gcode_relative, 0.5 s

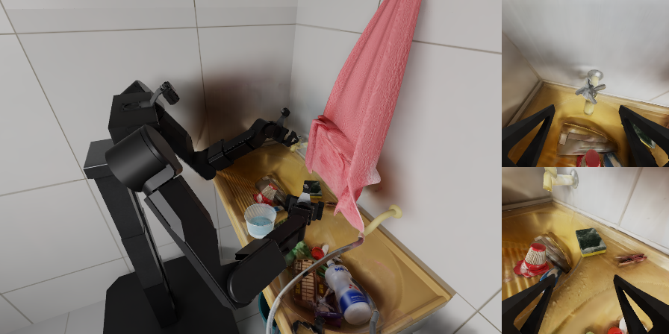R 523 -150 44, 62 67 -40, 73 -68 1, 91. L 582 117 195, 85 19 -50, 22 -98 1, 96. Camera 53 -731 702, 31 76 -56, 93 -38 0

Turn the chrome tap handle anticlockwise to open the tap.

T1 G91 G1 X0.0 Y0.0 Z0.0 A0.0 B0.0 C0.0 S91.6
T2 G91 G1 X-18.3 Y0.9 Z-1.5 A0.6 B-2.4 C-3.0 S98.0
